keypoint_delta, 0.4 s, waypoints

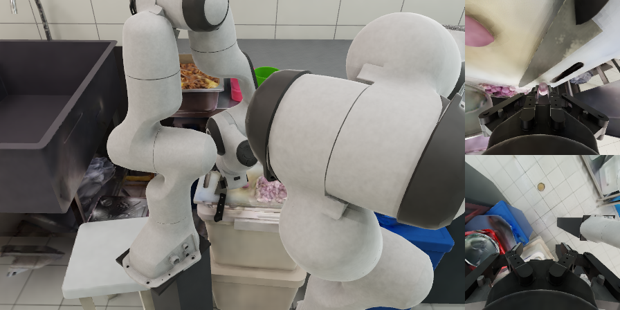R 403 537 652, 0 100 -3, -60 -2 -80, 85. L -58 787 978, -31 68 67, -92 -2 -40, 20. Camera 829, 0 60 80, 100 0 0

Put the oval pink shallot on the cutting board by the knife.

L501502501524499512487498495
